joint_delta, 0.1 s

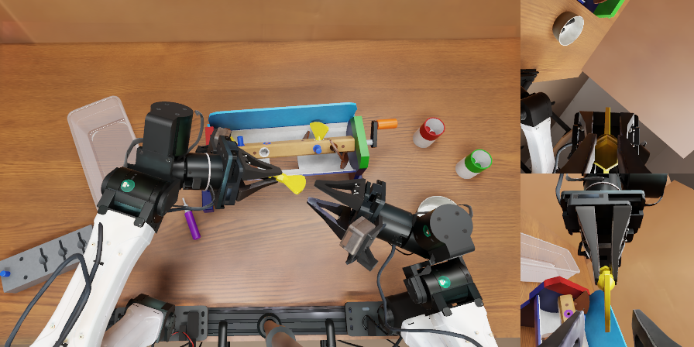R joints 14 36 28 8 -52 -50, 197 -62 331, 41 91 1, 57 -27 78, 34. L joints -19 70 66 -39 58 -86, 235 16 330, 8 -93 -37, 59 -26 77, 13. Camera 29 40 917, 33 -1 -94, -2 -100 1

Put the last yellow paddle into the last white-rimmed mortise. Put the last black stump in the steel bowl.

R530537505526525501497 L500500500500500500487
